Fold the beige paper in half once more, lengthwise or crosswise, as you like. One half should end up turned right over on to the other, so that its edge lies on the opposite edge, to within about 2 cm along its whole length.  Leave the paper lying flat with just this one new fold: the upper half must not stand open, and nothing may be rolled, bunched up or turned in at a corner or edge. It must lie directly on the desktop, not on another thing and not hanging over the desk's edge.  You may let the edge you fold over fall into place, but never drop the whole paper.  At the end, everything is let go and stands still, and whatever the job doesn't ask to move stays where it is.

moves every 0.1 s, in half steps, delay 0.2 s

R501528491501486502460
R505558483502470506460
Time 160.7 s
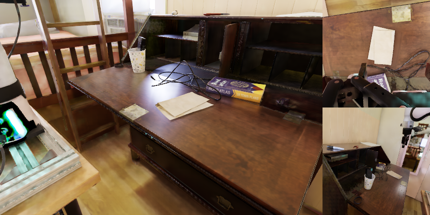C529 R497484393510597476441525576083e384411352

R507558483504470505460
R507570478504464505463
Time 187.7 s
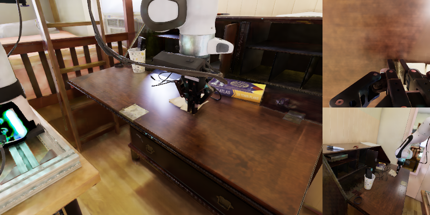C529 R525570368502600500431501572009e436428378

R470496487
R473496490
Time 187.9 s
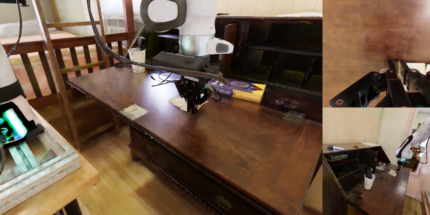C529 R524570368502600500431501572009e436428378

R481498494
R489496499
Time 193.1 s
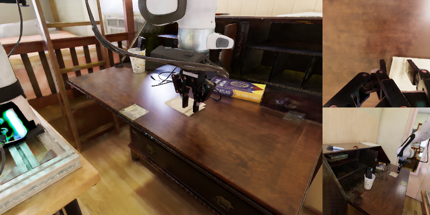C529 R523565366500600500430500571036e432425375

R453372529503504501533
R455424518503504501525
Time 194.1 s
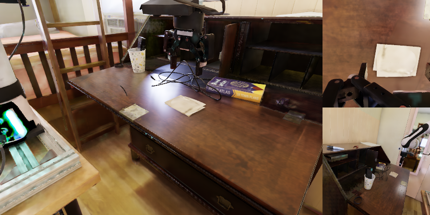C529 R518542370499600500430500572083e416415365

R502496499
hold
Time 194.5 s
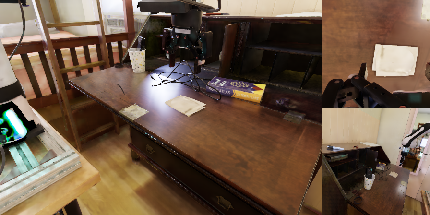C529 R517540370500600500431499572083e414415364

R504504501
R504504501
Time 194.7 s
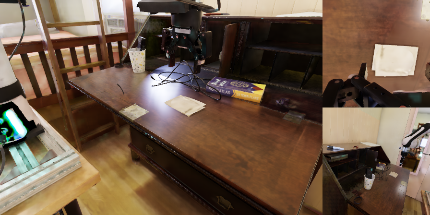C529 R517540370500600501431499572083e414415364

R504504501
R504502499
R504502499
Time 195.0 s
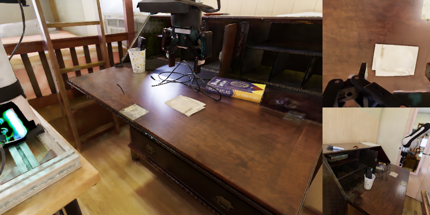C529 R517541370500600501431500572083e414415364

R504502499
R502502499
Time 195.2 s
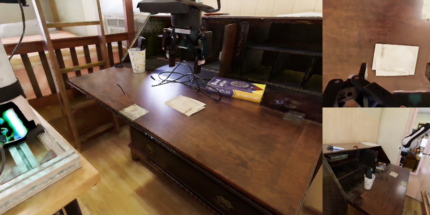C529 R517541370500600501431500572083e414415364

R502504499
hold
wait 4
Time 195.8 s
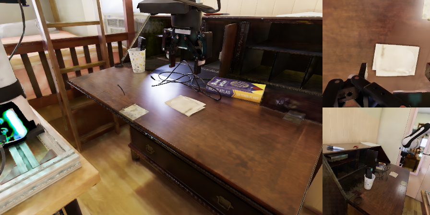C529 R517541370500600500431500572083e414415364

hold
hold
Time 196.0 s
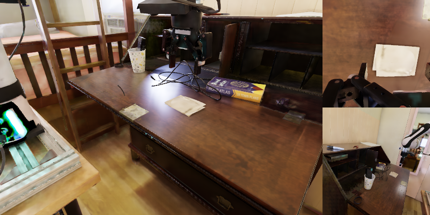C529 R517541370500600500431500572083e414415364

hold
hold
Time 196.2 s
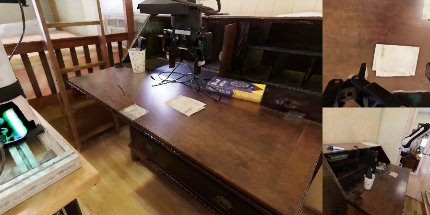C529 R517541370500600500431500572083e414415364

done
